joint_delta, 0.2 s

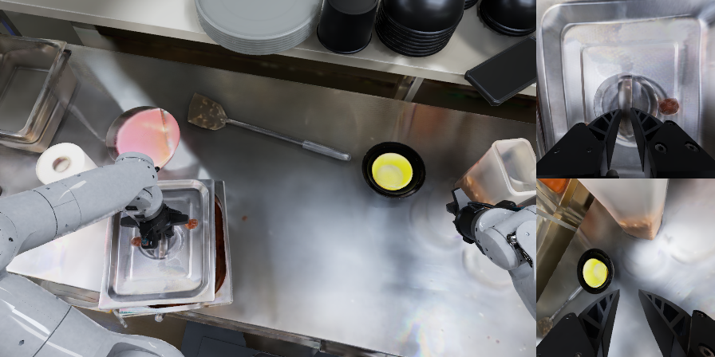R joints -22 -13 19 -110 161 5 -66, 464 -295 211, 45 8 -89, -67 -63 -39, 29. L joints -58 -35 91 -112 14 -40 -38, 292 355 128, -12 -3 -99, -28 96 1, 21. Camera 87 45 1081, 40 9 -91, 22 -97 0

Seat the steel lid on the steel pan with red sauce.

R500500500500500500500501 L521518463481450547471479
